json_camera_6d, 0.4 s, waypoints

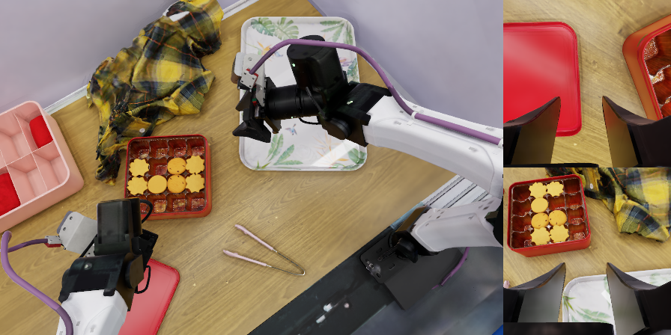R -26 -97 636, -91 5 42, 9 -95 29, 51. L -241 176 663, -44 7 90, 37 -89 26, 52. Camera 752, -1 -29 -96
{"right": {"position": [-0.026, -0.097, 0.636], "rotation": [-0.416, -0.299, -0.859, 0.086, -0.953, 0.290], "gripper": 0.051}, "left": {"position": [-0.241, 0.176, 0.663], "rotation": [-0.818, -0.446, -0.364, 0.372, -0.892, 0.256], "gripper": 0.052}}

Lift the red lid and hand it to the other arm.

{"right": {"position": [0.011, -0.131, 0.601], "rotation": [-0.161, -0.305, -0.939, 0.115, -0.950, 0.289], "gripper": 0.050}, "left": {"position": [-0.242, 0.185, 0.664], "rotation": [-0.812, -0.452, -0.369, 0.364, -0.887, 0.285], "gripper": 0.052}}
